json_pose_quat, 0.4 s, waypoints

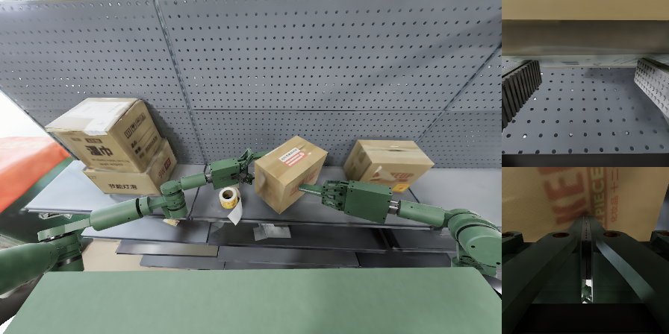R 432 -162 153, 48 83 -28, -36 -11 -93, 0. L 544 -59 155, 35 -94 -7, -6 5 -100, 83. Base. Head 0 49. Camera 111 1 609, 67 1 -74, -1 -100 -2
{"right": {"position": [0.432, -0.162, 0.153], "rotation": [0.594, -0.739, 0.307, -0.079], "gripper": 0.000}, "left": {"position": [0.544, -0.059, 0.155], "rotation": [0.106, -0.143, 0.717, -0.674], "gripper": 0.083}, "base": [0.000, 0.000, 0.000], "head": [0.000, 0.849]}

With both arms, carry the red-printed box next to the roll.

{"right": {"position": [0.427, -0.199, 0.113], "rotation": [0.594, -0.731, 0.325, -0.093]}, "left": {"position": [0.547, -0.104, 0.116], "rotation": [0.081, -0.114, 0.722, -0.678], "gripper": 0.082}, "base": [0.000, 0.000, -0.002]}
